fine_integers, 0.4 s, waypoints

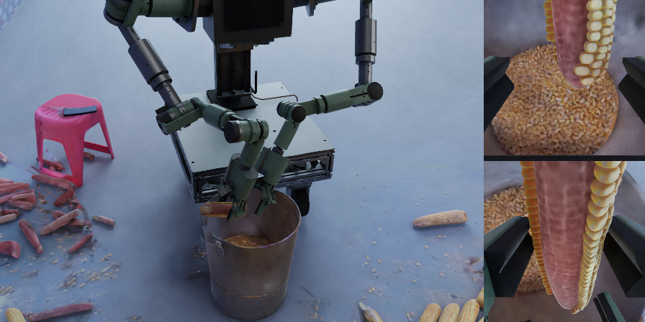R 539 -214 389, -23 -23 -94, -91 -29 29, 46. L 504 -133 350, 29 -57 -77, -88 -48 2, 69. Base. Camera 1708 -514 1392, -79 24 -56, 29 96 0
53918,-21416,38864,22836,-16377,-764,4603,50413,-13330,35007,22888,-13523,8123,6937,0,0,0

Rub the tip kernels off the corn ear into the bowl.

54045,-21727,38870,22802,-16337,-760,108,51535,-12950,35009,22873,-13569,8190,6911,-1,0,-2
